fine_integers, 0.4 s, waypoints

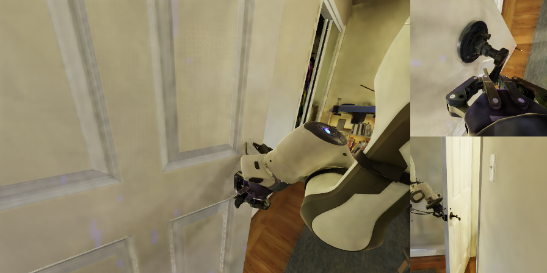R 595 107 71, 53 -10 -85, -85 -5 -52, 19. Camera 395 497 450, 64 -69 -34, -73 -69 1
59467,10721,7117,-19636,19279,-6624,1865

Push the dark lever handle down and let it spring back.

59264,12308,12003,-15628,21093,-4106,440
